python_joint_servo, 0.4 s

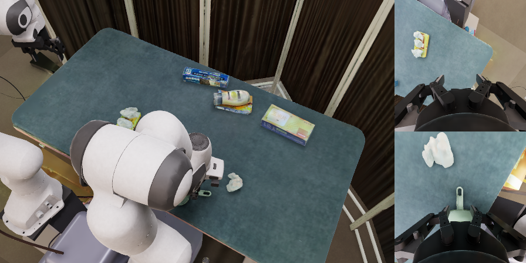R joints -2 -7 5 -175 4 168 22, 287 -241 53, -1 0 -100, -93 -37 1, 55. L joints 11 -20 15 -141 6 122 128, 386 443 282, 0 1 -100, -48 88 1, 84. Camera -131 -466 1179, 47 25 -84, 48 -88 1
right.servo_j([-0.031, -0.121, 0.087, -3.061, 0.069, 2.933, 0.388])
right.gripper.move(0.055)
left.servo_j([0.187, -0.349, 0.265, -2.462, 0.111, 2.121, 2.227])
left.gripper.move(0.084)

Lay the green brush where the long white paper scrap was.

right.servo_j([-0.053, -0.049, 0.111, -3.049, 0.043, 2.984, 0.416])
left.gripper.move(0.085)
